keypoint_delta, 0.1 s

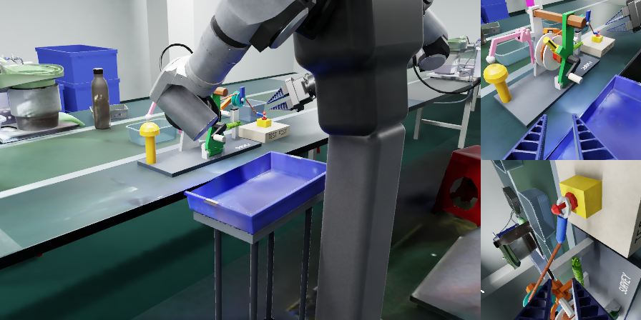R 108 341 1566, -84 47 28, 29 82 -50, 23. L -103 268 1083, 1 27 96, 100 0 -1, 29. Camera 473, 0 33 94, 100 -1 0

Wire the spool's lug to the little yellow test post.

R513489480495508475497500481 L500500500505500500496500500
